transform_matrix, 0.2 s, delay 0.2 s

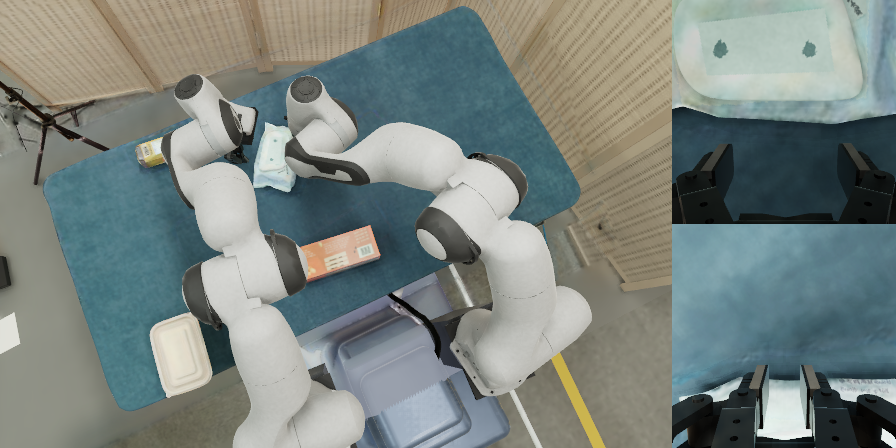R 649 7 64, 2 5 -100, -87 50 1, 20. L 708 160 61, -11 -19 -97, -86 50 0, 61. Camera 144 131 1342, 21 -9 -97, -37 -93 1
right matrix: -0.498 -0.867 0.021 0.649 -0.865 0.499 0.047 0.007 -0.051 0.006 -0.999 0.064; gripper: 0.020
left matrix: -0.490 -0.864 -0.112 0.708 -0.843 0.503 -0.193 0.160 0.223 -0.001 -0.975 0.061; gripper: 0.061

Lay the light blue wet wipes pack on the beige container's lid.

right matrix: -0.499 -0.866 0.022 0.648 -0.865 0.499 0.048 0.006 -0.052 0.005 -0.999 0.052
left matrix: -0.492 -0.864 -0.110 0.709 -0.842 0.504 -0.194 0.158 0.223 -0.003 -0.975 0.049
